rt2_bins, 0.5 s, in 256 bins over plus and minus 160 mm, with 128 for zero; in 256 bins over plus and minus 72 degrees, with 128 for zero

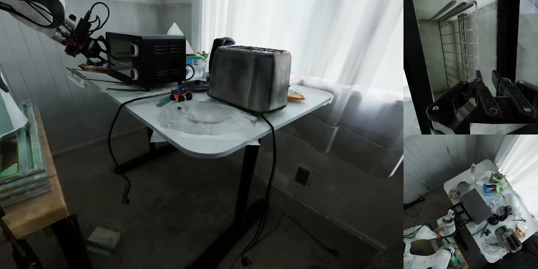R 395 303 99, 82 -3 -57, -57 2 -82, 23. Camera 114 -646 243, 57 67 -48, 77 -63 3

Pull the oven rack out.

0 134 128 126 128 128 128 184
